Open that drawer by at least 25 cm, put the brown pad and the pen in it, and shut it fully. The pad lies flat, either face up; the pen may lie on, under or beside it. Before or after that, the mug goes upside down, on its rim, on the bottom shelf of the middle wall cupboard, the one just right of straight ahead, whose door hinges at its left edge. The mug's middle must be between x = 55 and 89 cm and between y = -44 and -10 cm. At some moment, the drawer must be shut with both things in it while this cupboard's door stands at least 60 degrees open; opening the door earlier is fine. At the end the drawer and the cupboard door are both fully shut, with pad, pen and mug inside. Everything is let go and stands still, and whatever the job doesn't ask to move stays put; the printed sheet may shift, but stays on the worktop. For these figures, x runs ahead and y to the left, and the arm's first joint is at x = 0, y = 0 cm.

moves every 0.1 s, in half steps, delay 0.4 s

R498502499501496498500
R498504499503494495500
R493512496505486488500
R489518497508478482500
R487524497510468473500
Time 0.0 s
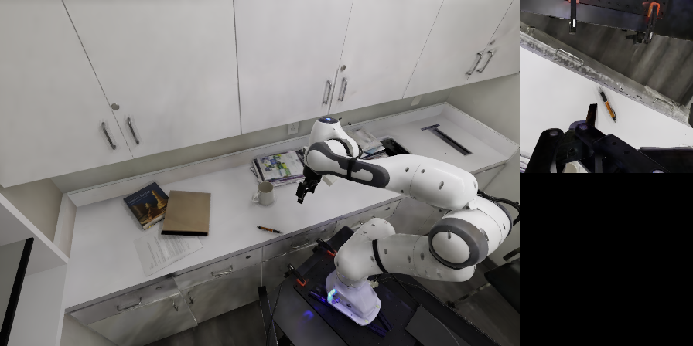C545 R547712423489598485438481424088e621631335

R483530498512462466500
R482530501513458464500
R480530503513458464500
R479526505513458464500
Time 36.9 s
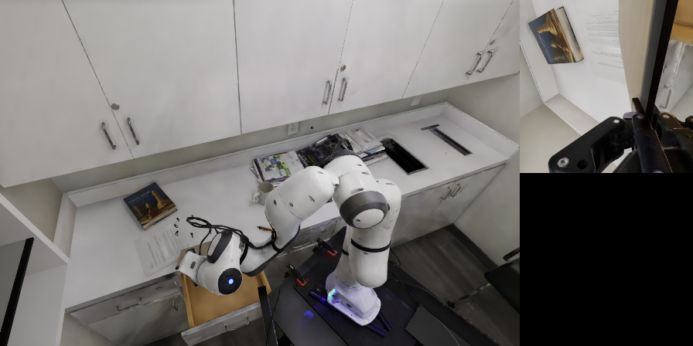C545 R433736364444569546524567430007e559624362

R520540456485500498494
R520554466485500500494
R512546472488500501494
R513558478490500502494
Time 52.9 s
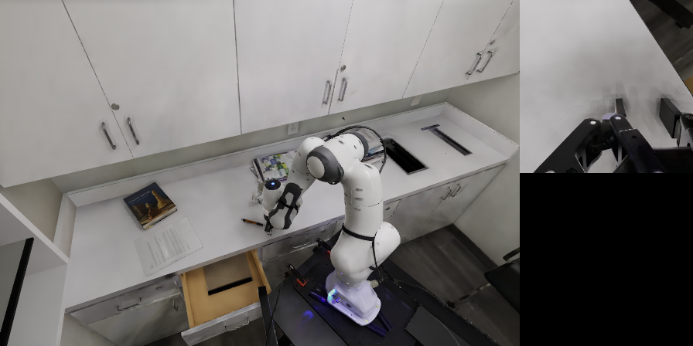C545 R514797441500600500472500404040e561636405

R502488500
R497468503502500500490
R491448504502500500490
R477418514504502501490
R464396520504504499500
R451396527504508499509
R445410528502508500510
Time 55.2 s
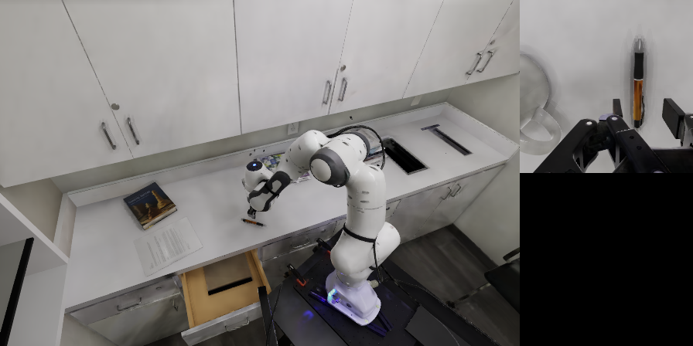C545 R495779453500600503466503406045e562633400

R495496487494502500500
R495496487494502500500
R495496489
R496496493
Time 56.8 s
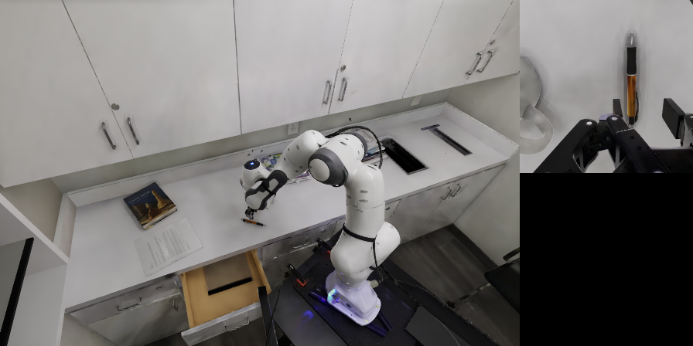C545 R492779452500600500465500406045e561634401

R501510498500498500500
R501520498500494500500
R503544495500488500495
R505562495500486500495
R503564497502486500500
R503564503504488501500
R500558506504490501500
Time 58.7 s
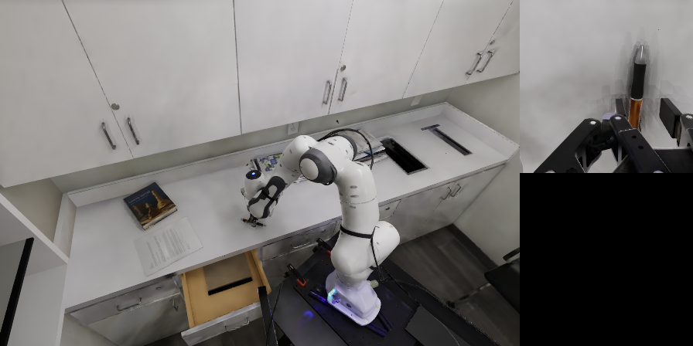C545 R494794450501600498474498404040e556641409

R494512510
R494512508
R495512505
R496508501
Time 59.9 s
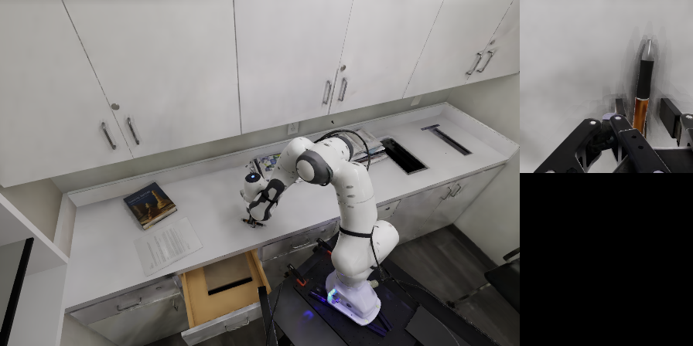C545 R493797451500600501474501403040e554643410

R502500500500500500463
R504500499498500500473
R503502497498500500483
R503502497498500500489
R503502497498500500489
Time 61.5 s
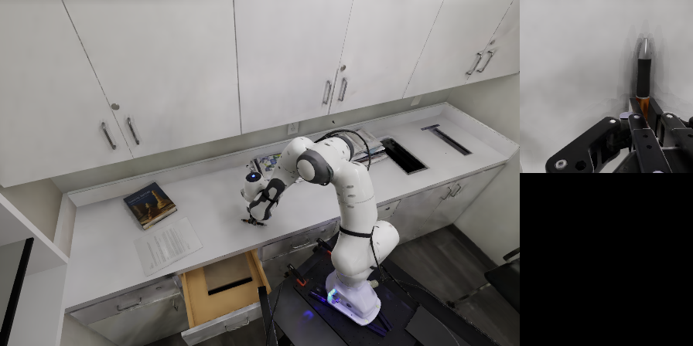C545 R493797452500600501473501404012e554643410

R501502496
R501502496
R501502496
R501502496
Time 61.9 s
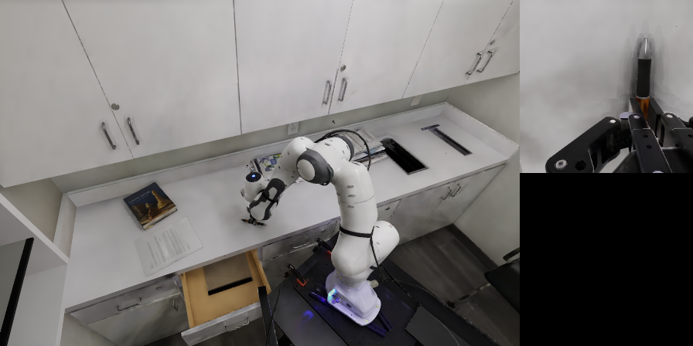C545 R494797452500600501474500403012e554643410

R501502496
R501502496
R501502496
R501492496
R501484496
R498462492
R497440488
R490418469503502497490
R485400456507506496490
R479408435510508498490
R476422420512512497490
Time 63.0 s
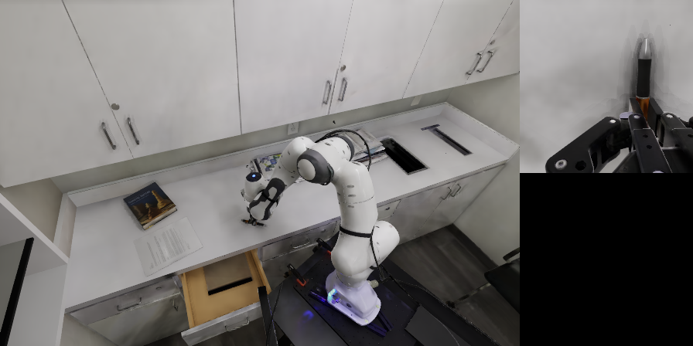C545 R493796451499600499474499403012e555643409

R476438411512512497490
R474456412510512498490
R473466416508512498490
R472474421508512498490
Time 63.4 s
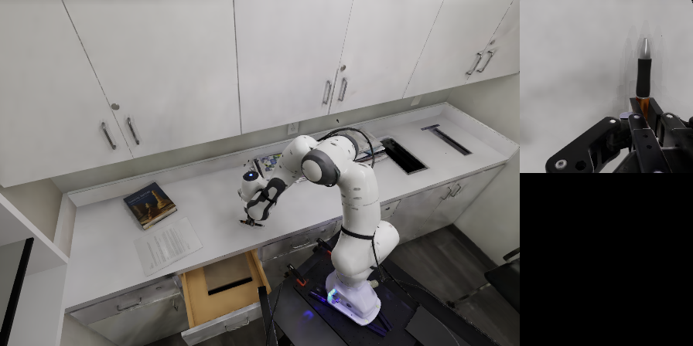C545 R491790446499600500474499403012e556638405

R479476448508510500490
R476480446507508502490
R476484444507506502490
R471488433507506504490
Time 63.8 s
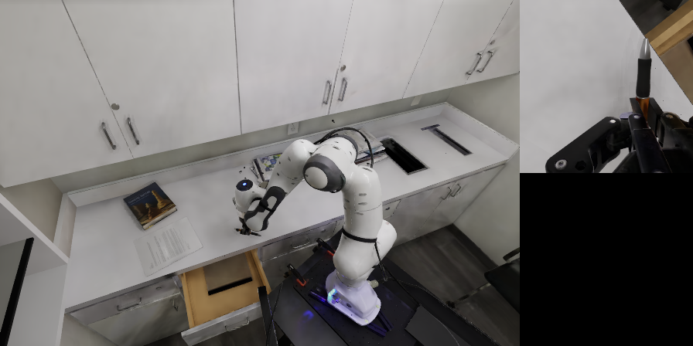C545 R486786430501600501471501404012e555634396

R472486445507506504490
R471490441507504504490
R468494440507504504490
R466498432505504505490
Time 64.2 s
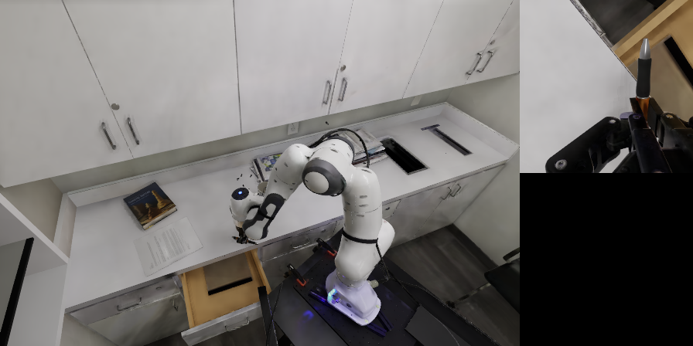C545 R484787419502600500468501405012e552634393

R468498446505504505490
R467506442505504505490
R464512441503506505490
R460520432503506505490
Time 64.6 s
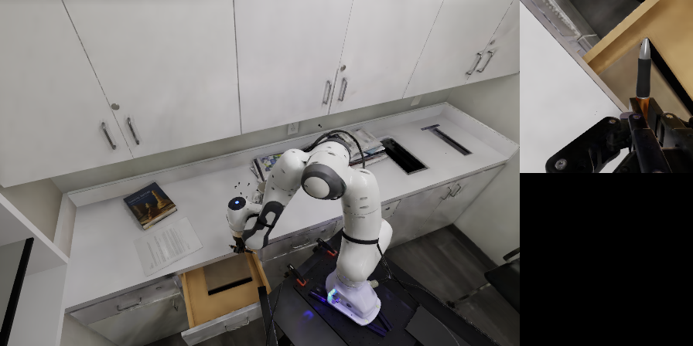C545 R481788408502600500467501405012e550634389

R464514449503506505490
R463522450505506505490
R459526451505508505490
R453534444505508503490
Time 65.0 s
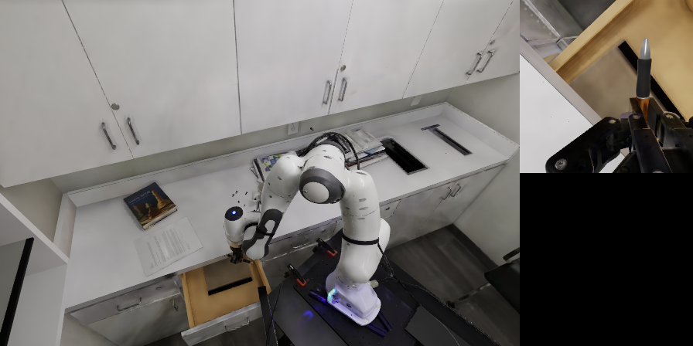C545 R478790397501600499467500406012e547634386

R454528458505506503490
R453538460505506503490
R452550467505508505490
R452560465505508505490
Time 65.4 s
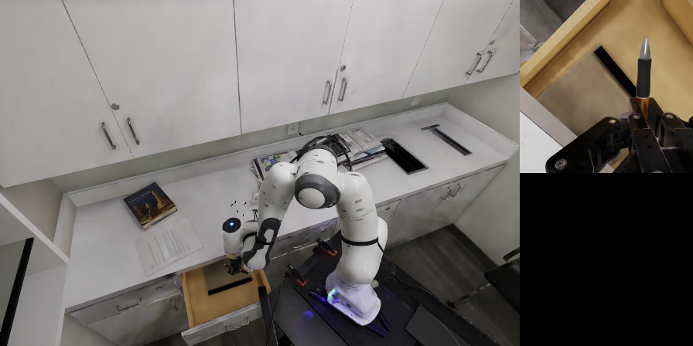C545 R476794386501600498465499406012e542637384

R455576470507508504490
R457586478507506502490
R459590486507506502490
R460592498505504505490
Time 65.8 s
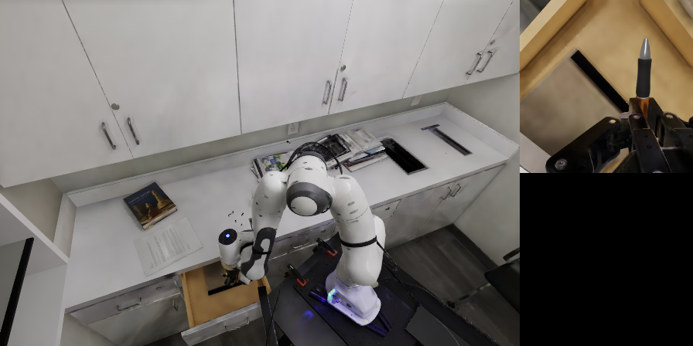C545 R473800377502600498463498407012e536641381

R463588507505502505490
R464576511506502507490
R466562513506502507490
R466548511506502507490
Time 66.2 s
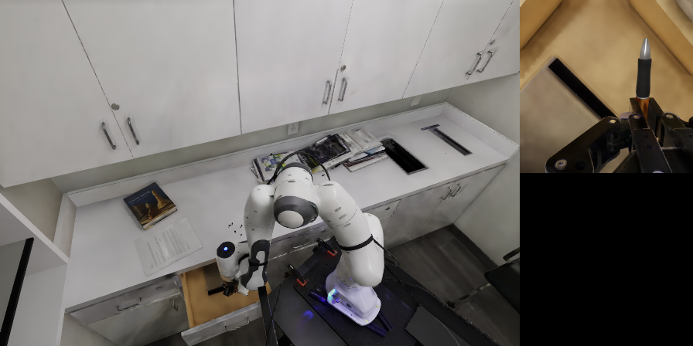C545 R472812371503600498461499408012e526650378

R466536511505502505490
R466526511505500505490
R466520511507500504490
R468516510508500506490
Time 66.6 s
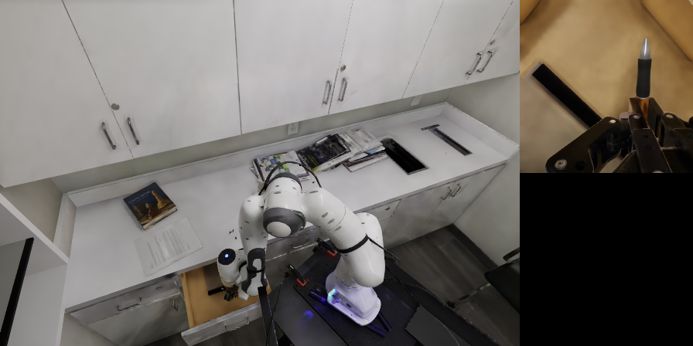C545 R472826370502600498460499408012e519661377

R469514510506500507490
R469512510506502507490
R469512510505502505490
R470506512505502505521
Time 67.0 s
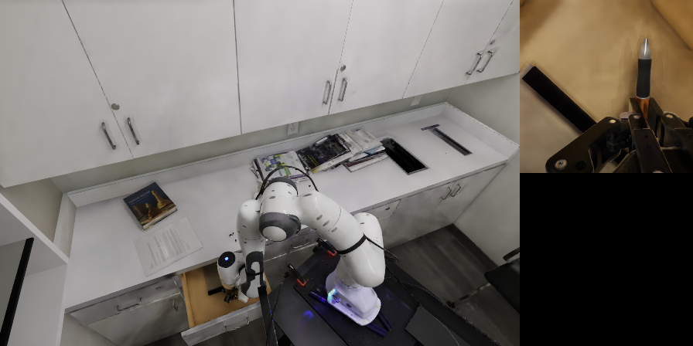C545 R471831370503600498460499408012e516666377

R469502510505500505521
R471496509505500505521
R471494509506500507511
R471492509506500507500
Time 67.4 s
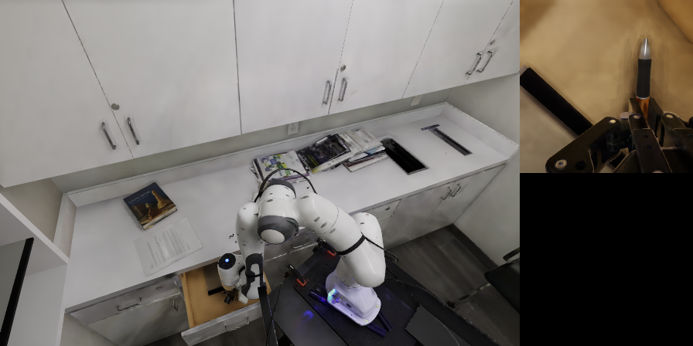C545 R471834370503600498460499408012e515668377

R471492509505500505500
R477494508505502503500
R485494506
R495498503
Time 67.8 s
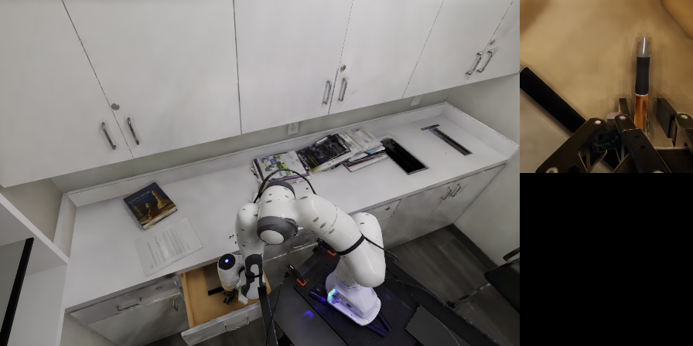C545 R470835371502600498460499408033e514669377

hold
hold
hold
hold
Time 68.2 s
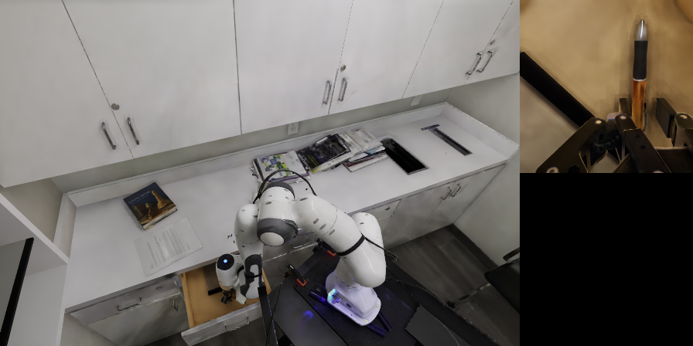C545 R467834371500600500460500409032e514669376

hold
hold
hold
hold
hold
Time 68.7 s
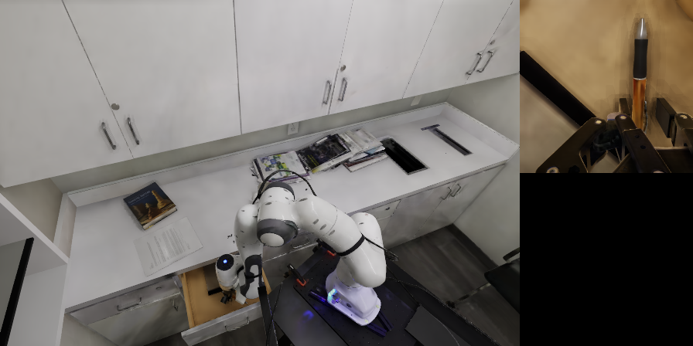C545 R467834372500600500459500409032e514669375

hold
R500488498
R500476498
R501448496
R502420493
R510388483500502500490
R521366476500504498490
R535360458501508496484
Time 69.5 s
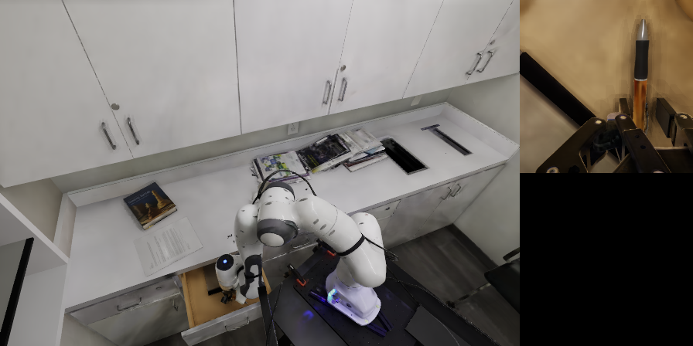C545 R467834372500600500459501409032e515668375

R546362445501510496492
R554386429500512494487
R560410419500512494494
R558434421500512494495
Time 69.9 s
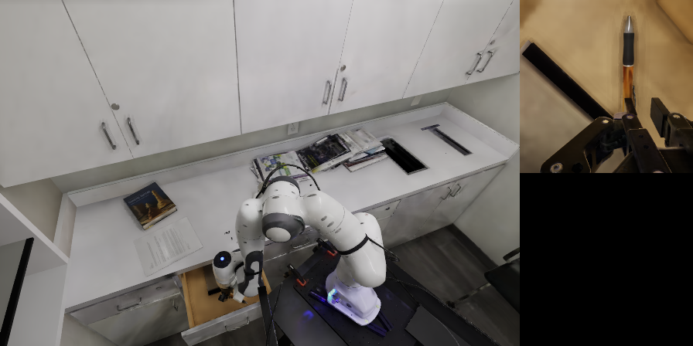C545 R465825370500600501459501409022e518662374

R557456417501512496500
R555470416501514496500
R554478412501514496500
R553494414500514494493
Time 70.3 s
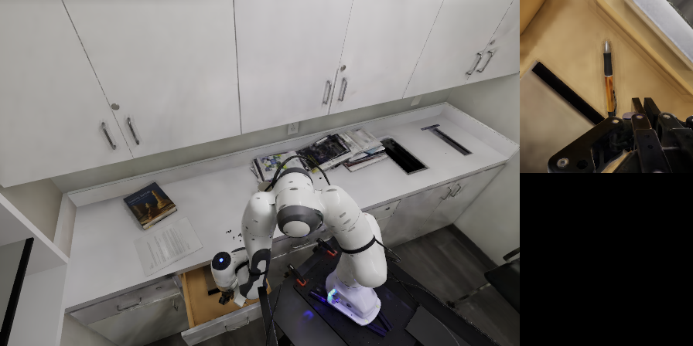C545 R469809362502600502456503410008e527648370

R549508417501514496493
R541512440501512496495
R529534460501510498500
R519556477500508498500
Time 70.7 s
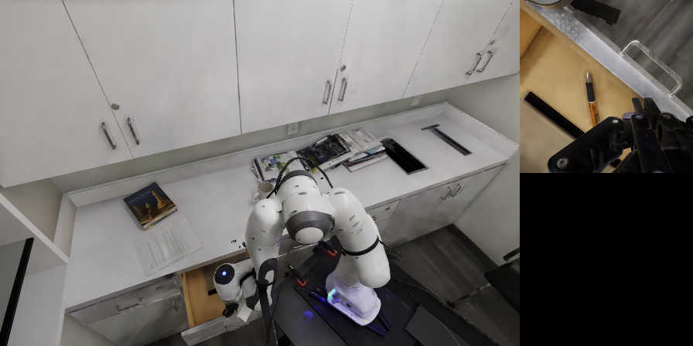C545 R476805347505600503451505413008e530643362

R507564496498506499500
R496566507
R486550518
R481532523
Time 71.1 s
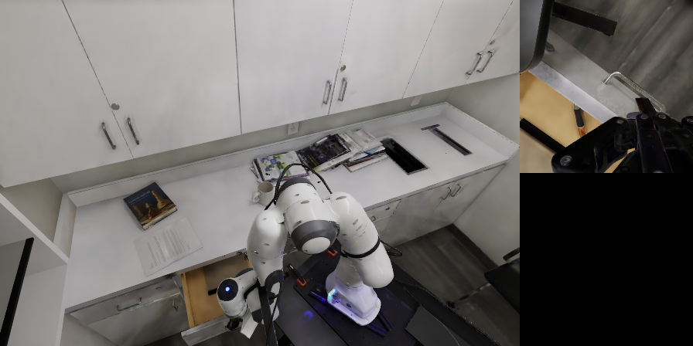C545 R482807338507600505448508415001e530644355

R478516526499502504499
R476506529
R472504536499502502499
R470504543500504502499
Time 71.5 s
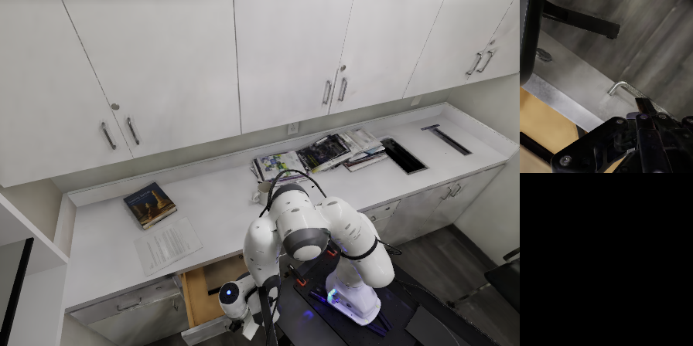C545 R483815339509599505446509416001e526649354

R460504564504510501499
R452502580508514500499
R444502595513518501499
R437502603515522500499
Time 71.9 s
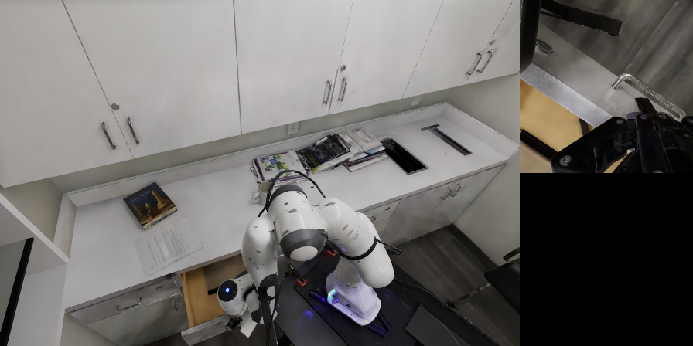C545 R482816342509599505444509418001e525650355

R448502581513518501499
R448502579513520501499
R449504577515520500499
R458506562513518501499
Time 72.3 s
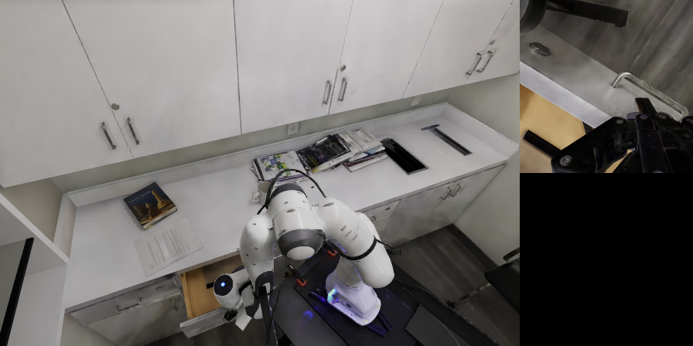C545 R477816351510599509439513422001e524651356

R454506569513520503499
R452506578516520504499
R458506570514518505499
R456504579515518509499
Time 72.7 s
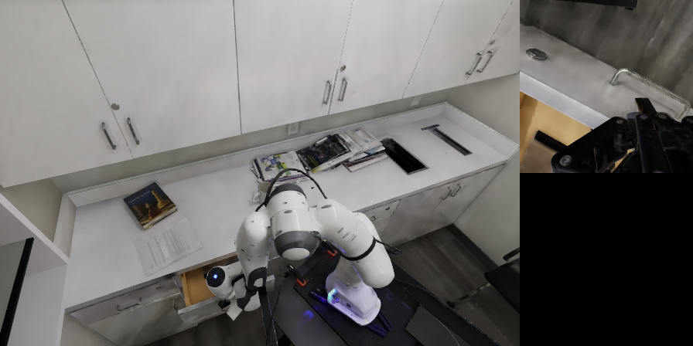C545 R471815363511598515433519428001e523653357

R454504586517520512499
R461504574515518511499
R459504583518518514499
R458504587518518516499
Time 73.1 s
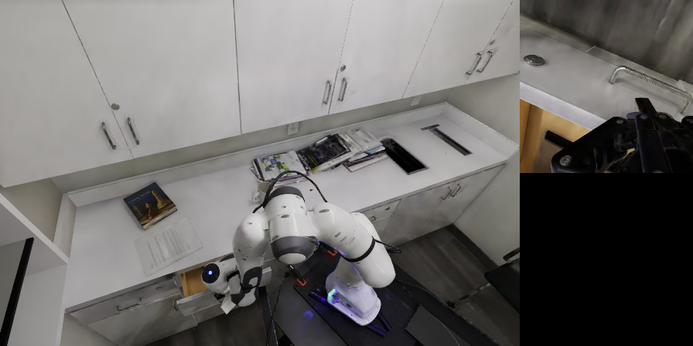C545 R467816373511597522426523436001e521655355

R464506571516514515499
R467506572516512515499
R468506568514512515499
R473506558512508514499
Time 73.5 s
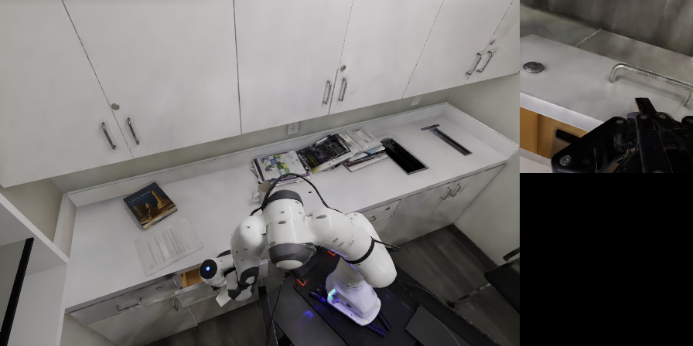C545 R462815383509595529420524445001e520658353

R475506556512508514499
R478506551509506512499
R479506547509506510499
R483504537506504509499
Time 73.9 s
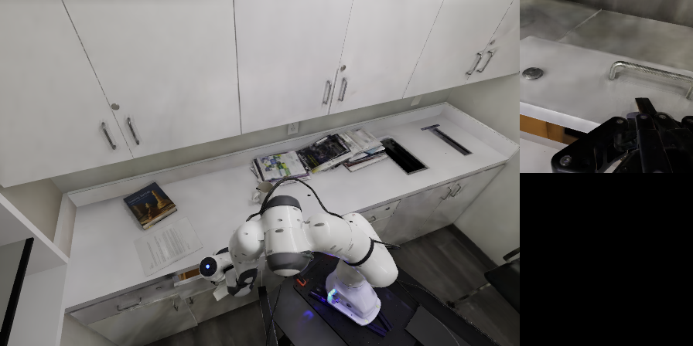C545 R459815392506593535415523453001e518661350

R484504535506504507499
R486504533506502507499
R486504533506502507499
R486504533506502509499
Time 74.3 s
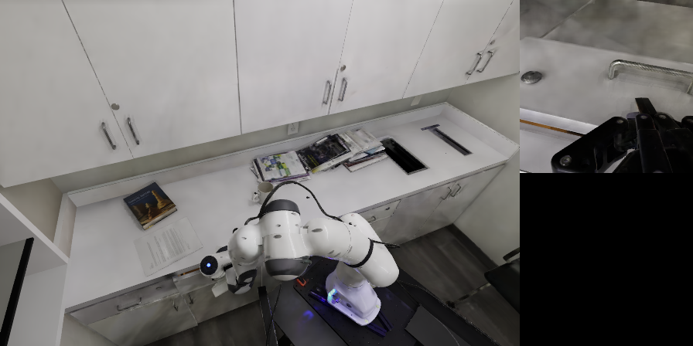C545 R457815397504592539412522457001e517663349

R486504533506502507499
R486504533506502507499
R488504526503502505499
R489504521
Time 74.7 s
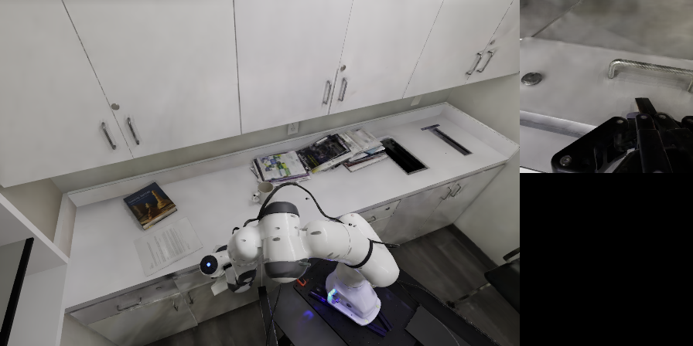C545 R456815400503591541411521460001e517664348

R490504519
R492504517
R491504515
R491504515
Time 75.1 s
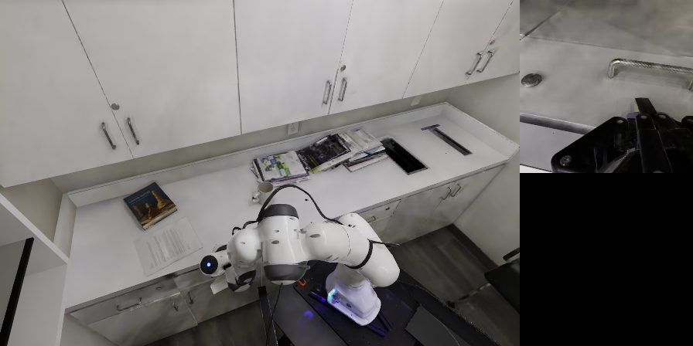C545 R455815402502590543410521461001e516666347

R493502514
R493502514
R493500514
R493500514
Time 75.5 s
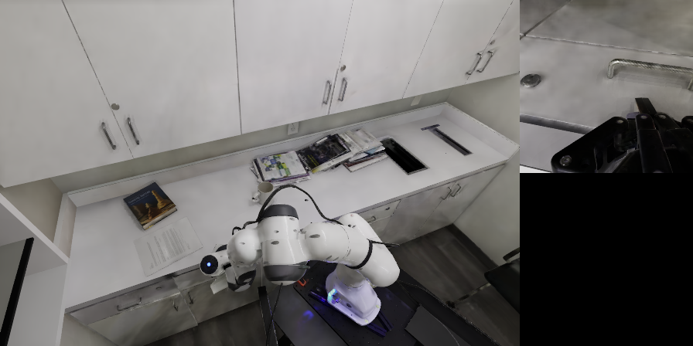C545 R455816403502590543410520461001e516666347

R493500514
R493500514
R493498514
R493498514
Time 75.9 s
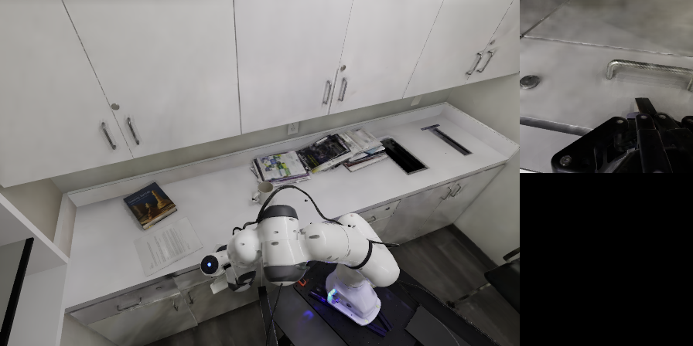C545 R455816402501590543410520461001e516666347

R496496509
R499492502
R510480489
R519468477497500503499
R539442474490500502499
R558418469482500502499
R583390479474500502499
R600370487467498500499
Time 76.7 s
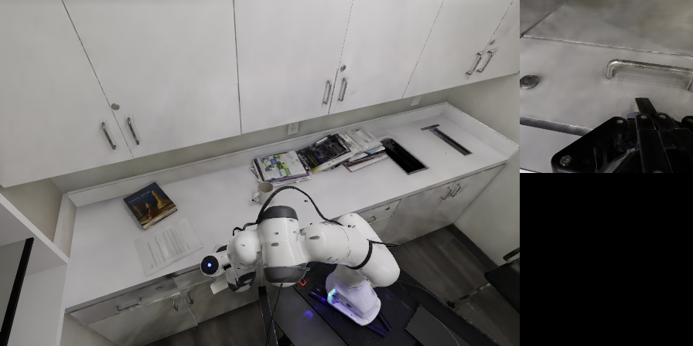C545 R455816402501590543410520461001e516666346

R611360497465494501499
R590390488469492500499
R587388494471490501499
R586386505474488502514
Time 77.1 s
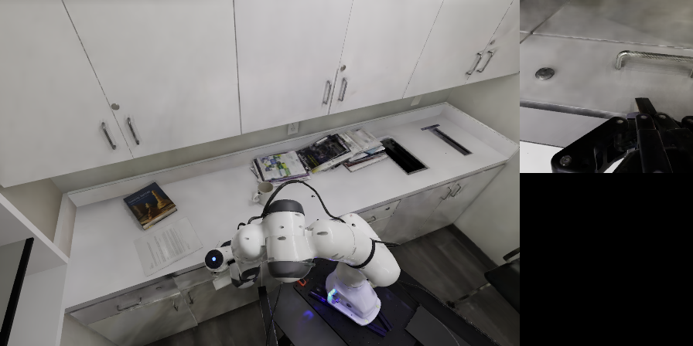C545 R459808404499591541409516462001e521658348

R594378511476488502506
R600370514476486502509
R603364515478486502500
R603362515480484503509
